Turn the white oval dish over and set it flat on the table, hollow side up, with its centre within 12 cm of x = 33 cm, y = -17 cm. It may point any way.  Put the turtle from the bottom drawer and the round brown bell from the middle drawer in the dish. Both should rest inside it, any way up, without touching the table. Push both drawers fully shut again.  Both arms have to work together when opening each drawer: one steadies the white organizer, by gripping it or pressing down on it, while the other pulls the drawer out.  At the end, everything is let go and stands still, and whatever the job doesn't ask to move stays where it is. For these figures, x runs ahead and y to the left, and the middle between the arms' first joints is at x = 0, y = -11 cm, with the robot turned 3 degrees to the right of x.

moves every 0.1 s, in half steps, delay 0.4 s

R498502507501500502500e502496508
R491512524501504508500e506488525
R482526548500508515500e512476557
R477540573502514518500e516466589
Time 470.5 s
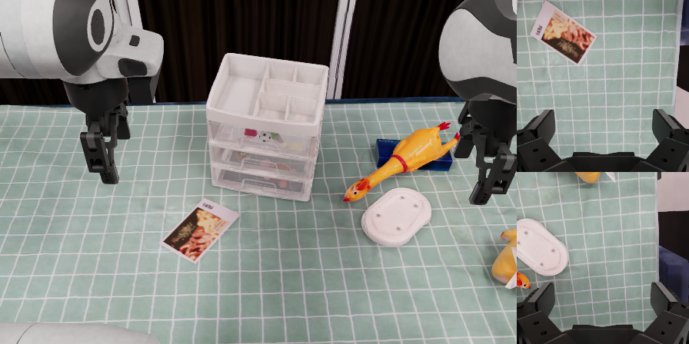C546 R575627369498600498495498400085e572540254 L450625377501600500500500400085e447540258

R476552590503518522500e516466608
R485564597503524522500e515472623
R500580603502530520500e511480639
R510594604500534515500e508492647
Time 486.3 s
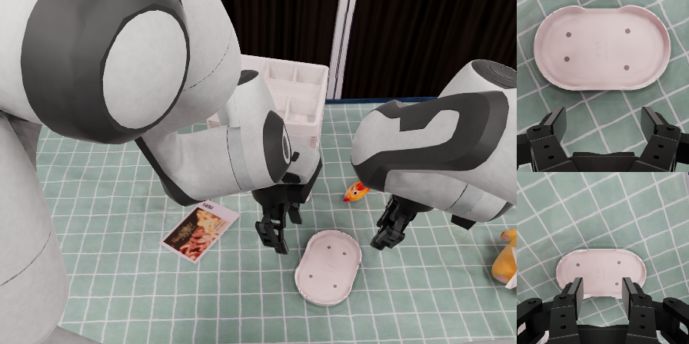C546 R551660370481598508460500408036e563536265 L516679386527596490460501408066e462538319

Re487502498 L489464504502500508500
Re487502498 L489468499500500506500
L490480501
L490486501501500504500
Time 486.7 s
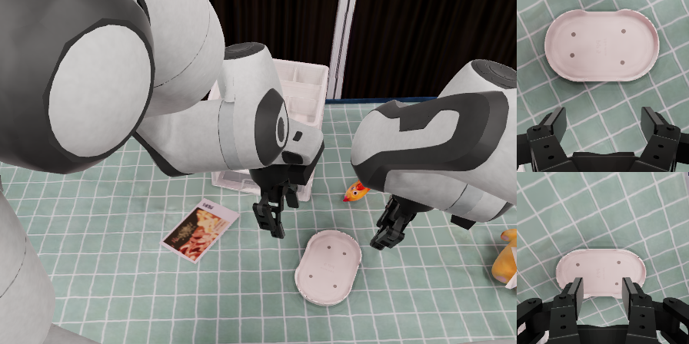C546 R551660370481598508460500408036e563536265 L514670386523597491460501408066e459535311

L490486503
L494484500
L494486500501498502500
L492486501501498504500
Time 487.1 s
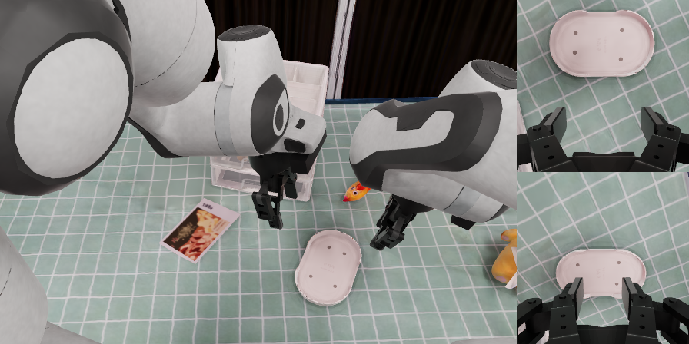C546 R551659370481598508460500408036e562537264 L513665386520598492460501409066e457534307

L492490501
L493496498
L496500499
L496500499
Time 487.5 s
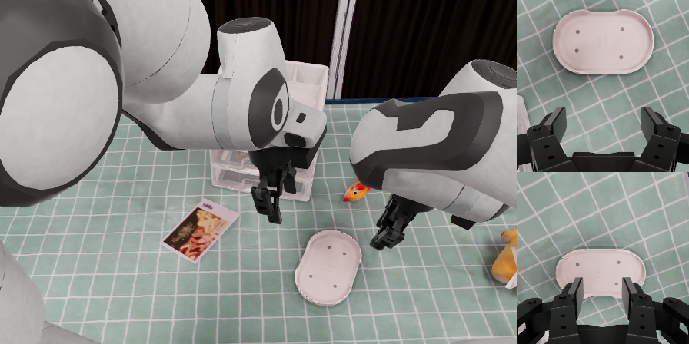C546 R551660370480598508460500408036e562537265 L513662387519598493460501408066e456534305

L496500499
L496500499
hold
hold
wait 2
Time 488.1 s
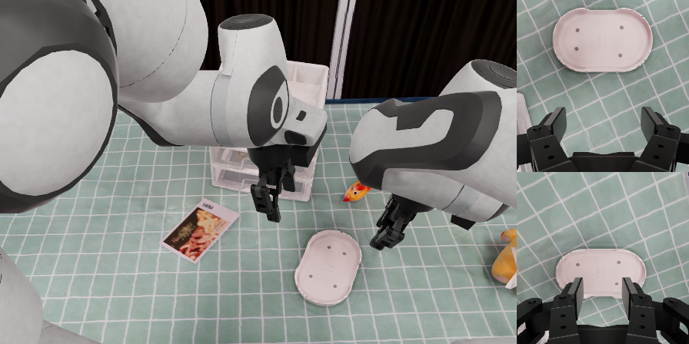C546 R551660370481598508460500408036e562537265 L512661387518598493460501408066e456533304

R489506510503488495500 L494472508
R479510519505474490500 L488444516499498498500
R479510519505480490500 L488444516
R482510516504480492500 L488450514497496497500
R480510517505472490500 L490452516
R480510517505480490500 L490452516
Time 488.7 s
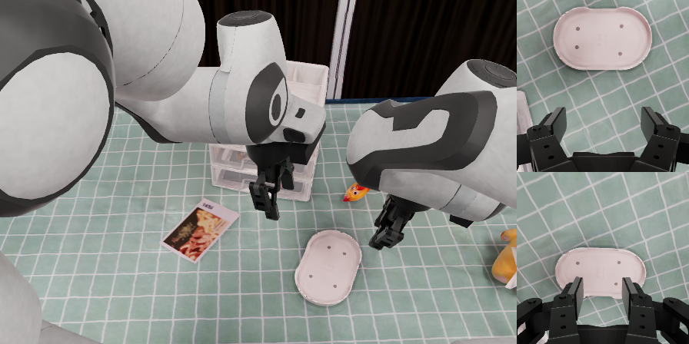C546 R549660372483598508469503405036e562536267 L511656388518598493461501408066e455533302

R481510519505480490500 L488448516499498496500
R483510518507472489500 L488452523
R482508516504480492500 L490456522499496496500
R480512517504480492500 L490456526
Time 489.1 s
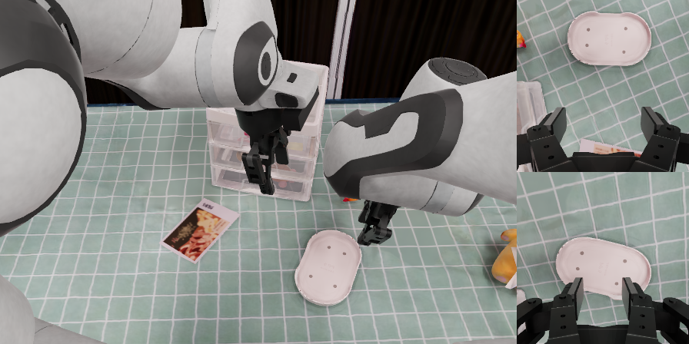C546 R544663375488599509485507401036e562534274 L508644391520598493463501407066e452533298

R479512519506474487500 L488460535499496496500
R481510519505480490500 L488466535
R485510518503480491500 L489472544497498497500
R484508522505474490500 L492480553497498497500
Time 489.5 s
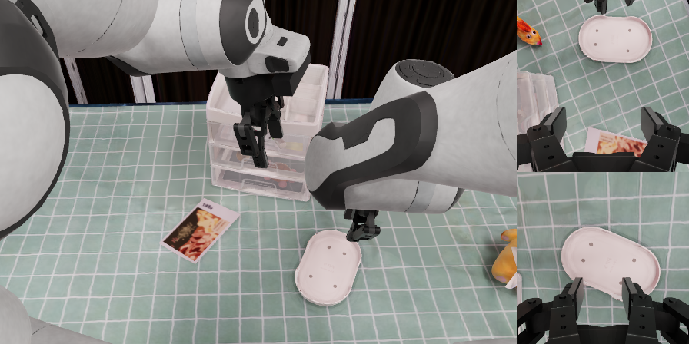C546 R541665378492599510504511401036e561534280 L506636396522597493465501406066e451532296

R478508518506480492500 L491482551
R480512515506480492500 L489488550499498496500
R483510520507474489500 L491494556499496498500
R481508519506480492500 L494496552
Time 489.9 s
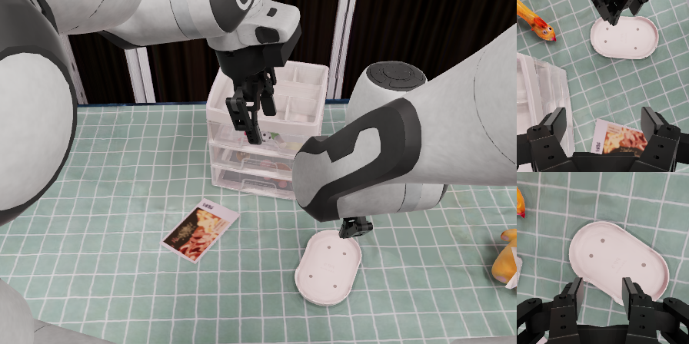C546 R536667382497599513523513404036e561533286 L503629405524597493468501405066e451533300

R483510518503480491500 L493500555497498497500
R480510521505472488500 L492498559
R478510518506480492500 L492498553499498496500
R481510519506480492500 L493500555499498496500
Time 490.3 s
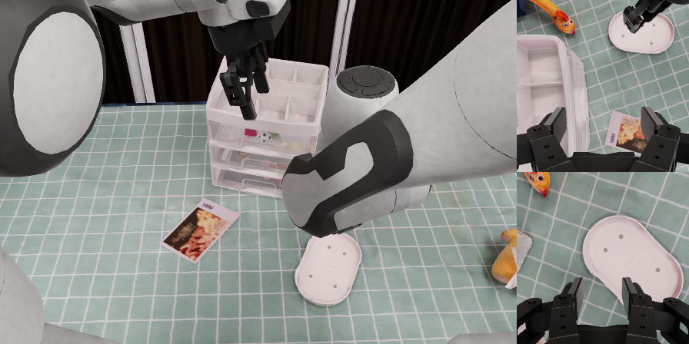C546 R531669385500599516538515409036e560533292 L500627416526596493470501404066e453534308

R481510519507472489500 L496498558499498496500
R478508518506480492500 L492496553
R483512518504482492500 L490500554497498497500
R481510521505474490500 L494498559499496496500
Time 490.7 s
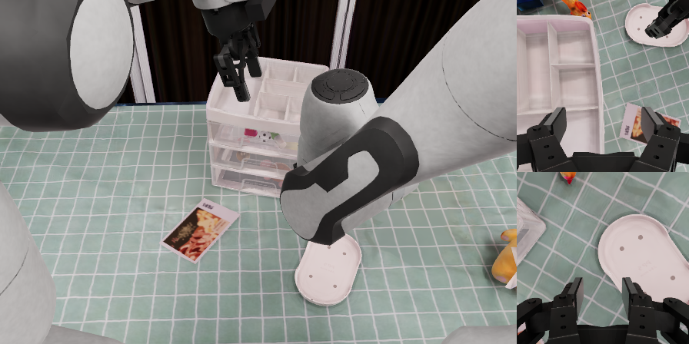C546 R528671389504598520555514418036e561534299 L499627426527596493472500404066e454537318

R478510516506480492500 L494496552
R482510516506480492500 L493500555499498496500
R481510519506472487500 L494498559
R480510517504480492500 L494498552499498496500
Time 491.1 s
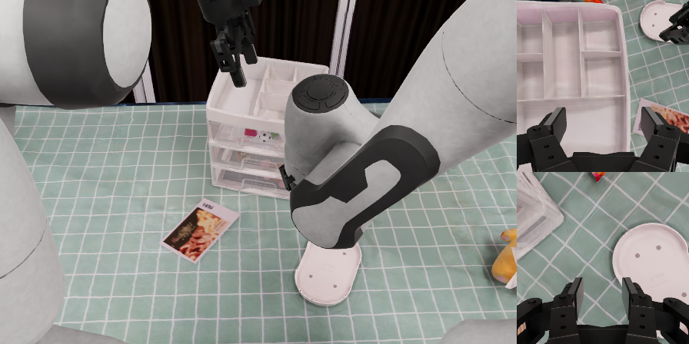C546 R523673393506597524570513430036e564535306 L496626438529595493475501403066e455540327

R481512519504480492500 L492502553
R479510519507474489500 L494498559499498496500
R480510515506480492500 L494496554
R483510514504484492500 L494500546499498496500
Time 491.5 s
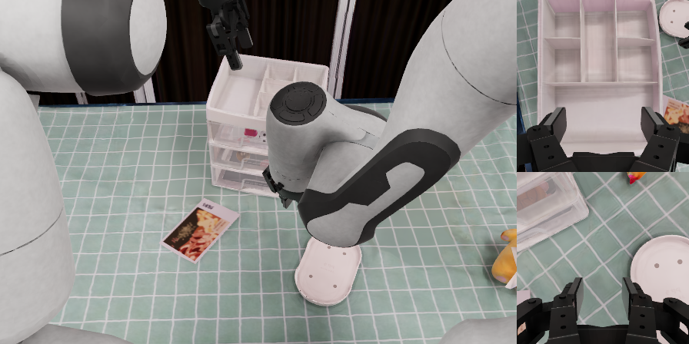C546 R518675396508596528581510443036e567537314 L494626449530595493476500403066e455545336

R488506514504482492500 L498498539
R483508512504484492500 L496496539499498498500
R487506511503488495500 L496500533
R494504508503490497500 L500502525
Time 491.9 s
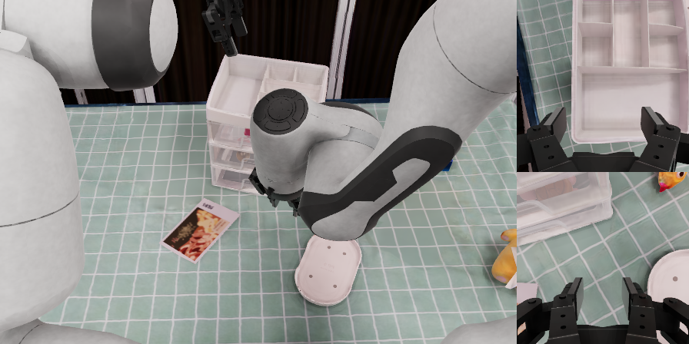C546 R515677399509594533590507457036e568540321 L492626459532594493478500402066e455552345

R492504507503488497500 L502500512
R487506506503486495500 L503500503
R487508511503488495500
R491508511504488494500
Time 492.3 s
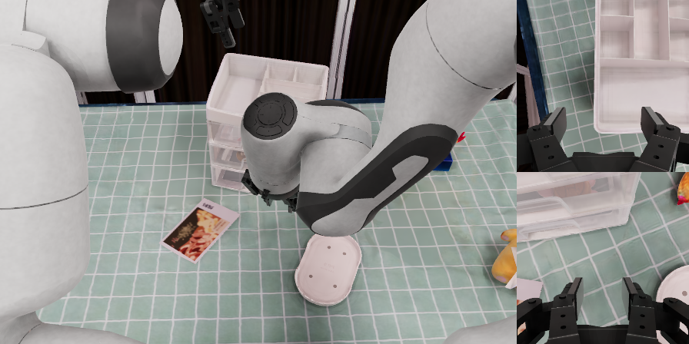C546 R512678402509593535594504466036e568541325 L491625465533594493479500402066e455556350

R490506509504488494500
R491506505503490497500
R493502504
hold
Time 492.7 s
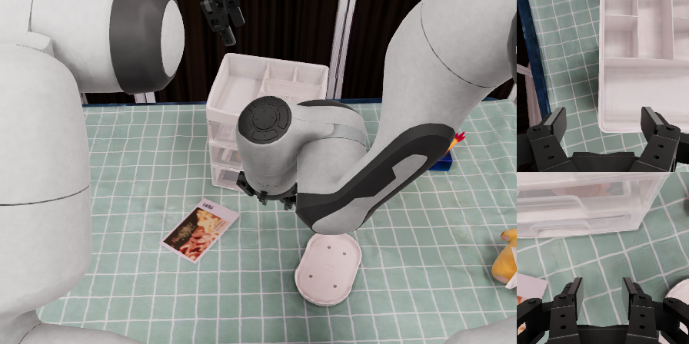C546 R510679403509592538597501475036e568542327 L491625466533594493479500402066e456557351

hold
hold
hold
hold
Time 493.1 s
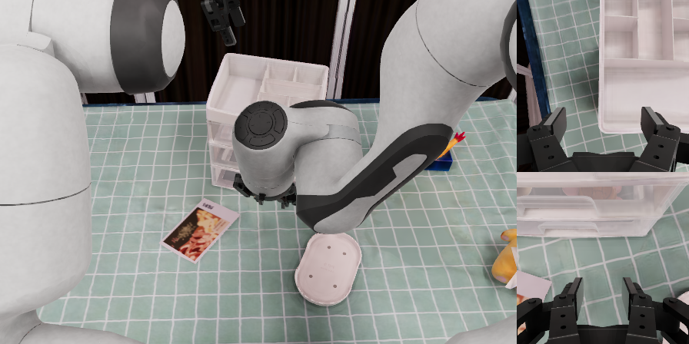C546 R509679404508592539598500479036e568543328 L491625466533594493479500402066e456557351

hold
R487518519508500498500 L504516501499500498474
R472536538517500494500 L510532499499500498474
R468542544518502496500 L513536500500500500478
R470540543516502497500 L513530500500500500487
R478528543516500497500 L510524499
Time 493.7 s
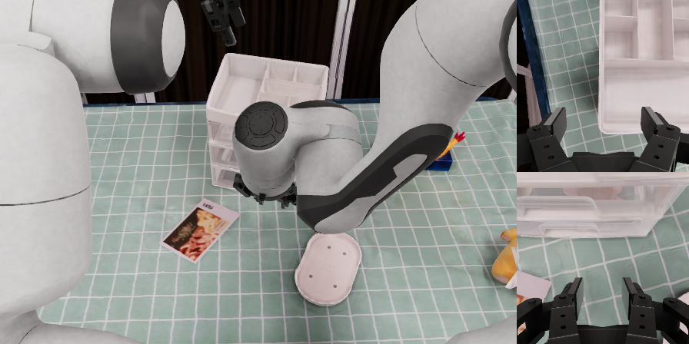C546 R509680405509591541598500479036e567545331 L491626466533594493479500402062e456557352

R474530538516502497500 L508526499
R480524523510502499500 L508520499
R494506513 L510518499
R501496504 L508520499
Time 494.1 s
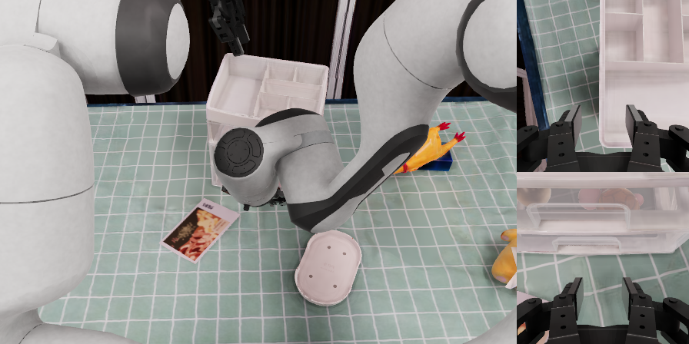C546 R503688414512585552598500479036e564552340 L494633465533594492478499402040e457558352

R503496501 L508524499
L508520499
L504510499
L504508499
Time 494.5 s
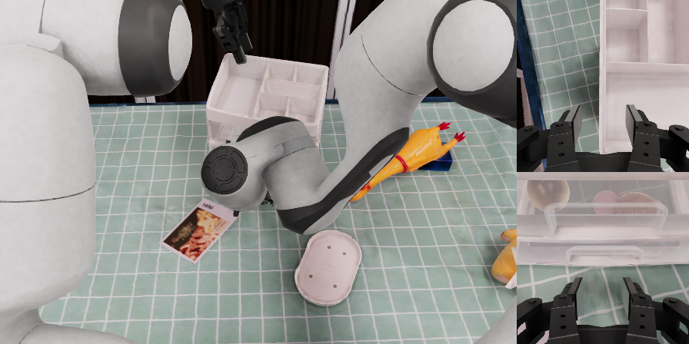C546 R500691417513582556598500478036e561556344 L495637465533594492479499402040e457559353

L504510501
L506514500502502499500
L506516500
L504510499
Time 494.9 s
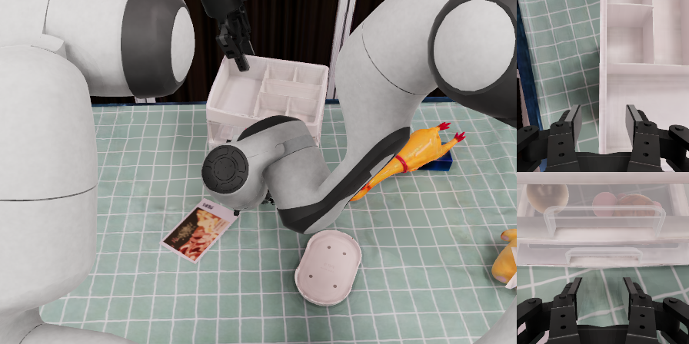C546 R500691417512582556598500478036e561556344 L496641465534594492479499402040e458559353

L502502499500500500460
L502498499500500500460
L502498499500500500464
L502498499500500500473
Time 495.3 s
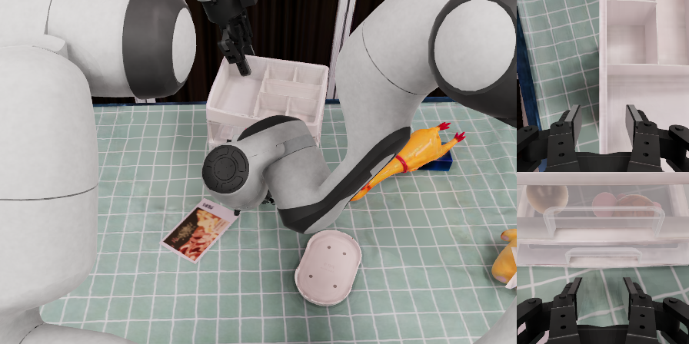C546 R500691417512582556598500478036e561556344 L497643465534594492478500403040e458560353

L500498500500500500482
L500498500500500500491
hold
hold
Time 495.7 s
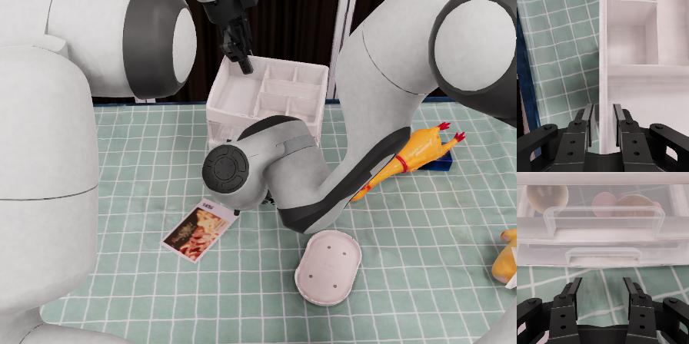C546 R500691417512582555598500478036e561556344 L497643465534594492478500403008e458560353

hold
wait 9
R506512517
R511526534
R508524539
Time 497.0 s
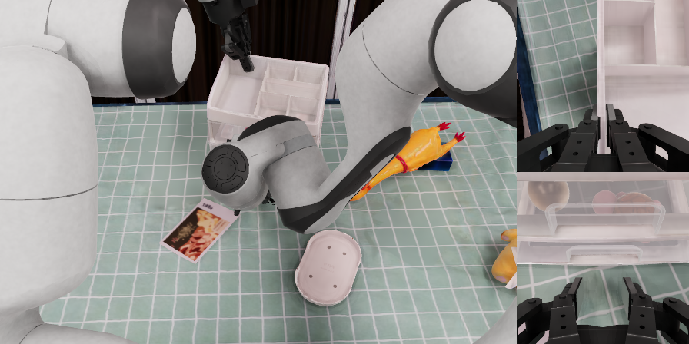C546 R500691417513582555598500478036e562557345 L497643465534594492478500403004e458560353

R504512530
R497496518
R500500515
R500506506
R499504503
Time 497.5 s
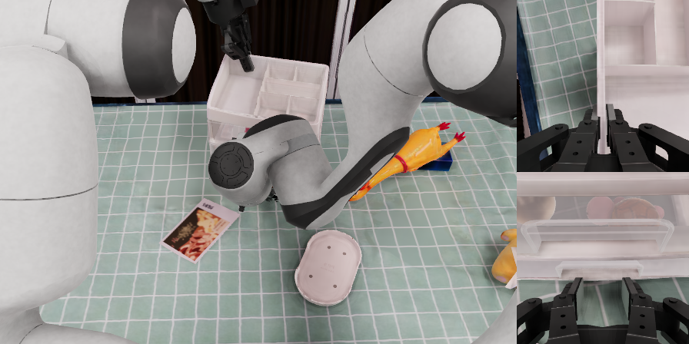C546 R502694423513582555597500478036e562559348 L497643465534594492478500403004e458560353

R499504503500498500540
R499502503500498500540
R499502503500500500540
R499502503500500500537
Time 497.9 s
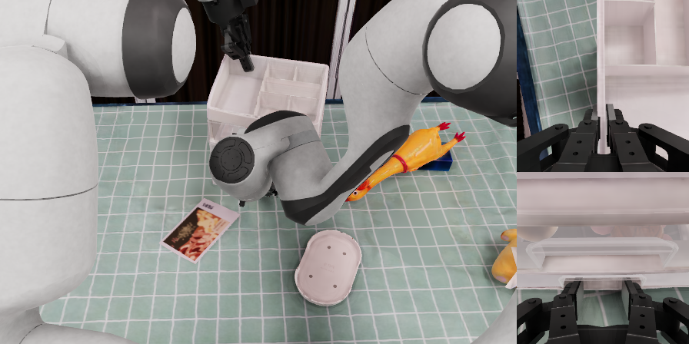C546 R502694424513582555597500478036e563560348 L497643465534594493478500403004e458560353

R498502501500500500530
R499498503500500500528
R499496503502500499527
R499496503502500499527
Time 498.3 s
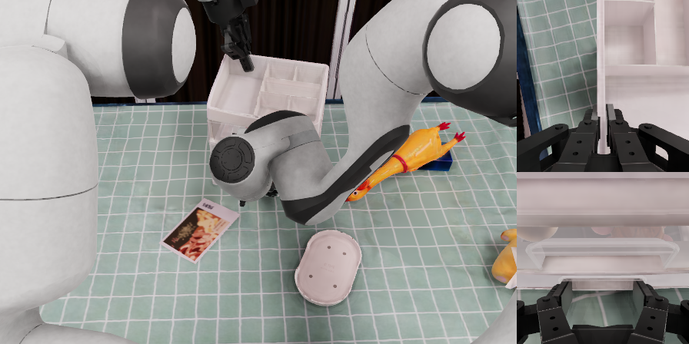C546 R503694424513582555598500478057e562560348 L497643465534594492478500403004e458560353

R500498500500500500527
R500498500500500500527
R500500500500500500528
R502500499500500500528
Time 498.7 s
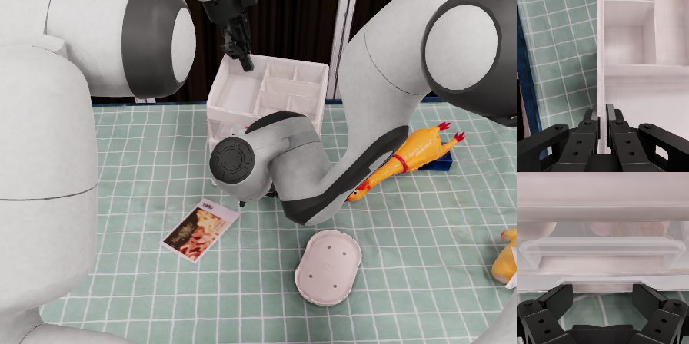C546 R502694425513582555598500478057e562560348 L497643465534594492478500403004e458560353

R500500500500500500528
R499500490498500501528
R495502478496500501528
R492500463494500502528
R491500459494500502528
R492500463496500501528
R496500480498500501528
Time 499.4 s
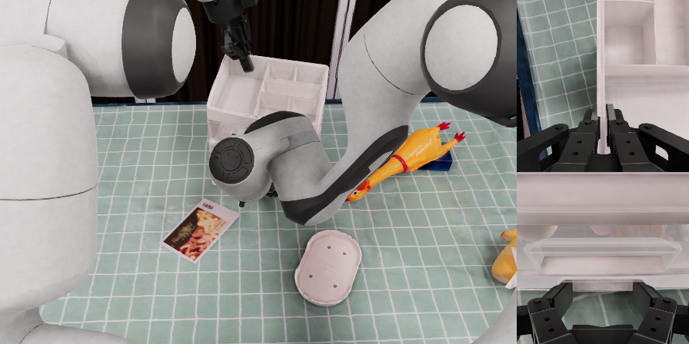C546 R502694423512583555598500478057e562559348 L497643465533594492478500403004e458560353

R497500484498500501528
R497500484498500501528
R495500478496500499528
R496500480497500499528
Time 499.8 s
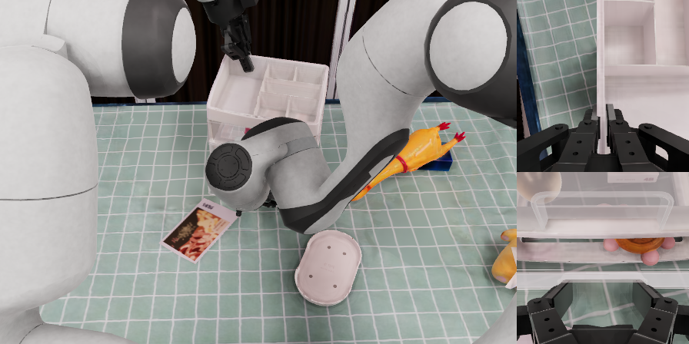C546 R501694416512584553598500478057e562557346 L497643465534594492478500403004e458560353

R495500485498500501528
R494500483498500501528
R495500485498500501528
R497500490498500501528
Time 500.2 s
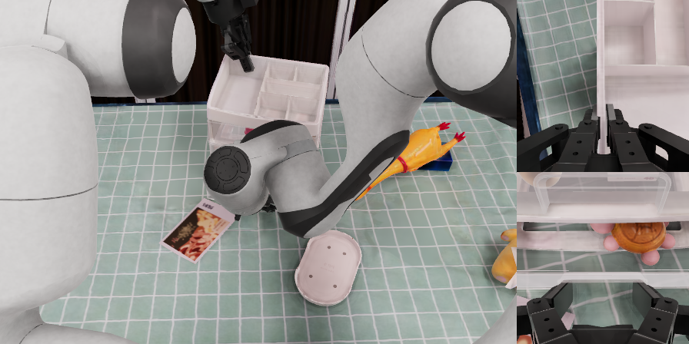C546 R500694414512585551598500478057e561557345 L497643465534594492478500403004e458560353

R499500496500500500528
R499500496500500500528
R499500496500500500528
R499500496500500500528
